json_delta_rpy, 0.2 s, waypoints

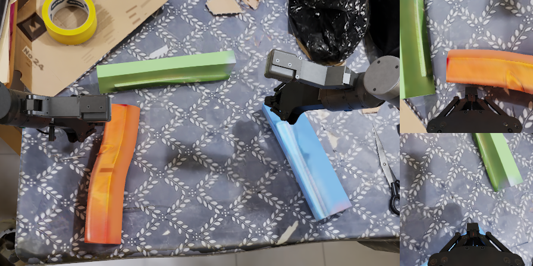R 489 -212 96, 25 52 -82, 96 -24 14, 0. L 477 113 34, 17 -57 -80, -97 5 -24, 0. Camera 160 -1 883, 32 -9 -94, -4 -100 8

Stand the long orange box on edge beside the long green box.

{"right": {"position": {"x": -10.3, "y": -1.0, "z": 6.3}, "rotation": {"roll": -0.1, "pitch": 4.2, "yaw": -1.0}}, "left": {"position": {"x": -1.5, "y": -38.8, "z": -1.9}, "rotation": {"roll": -2.3, "pitch": 1.3, "yaw": -5.6}}}
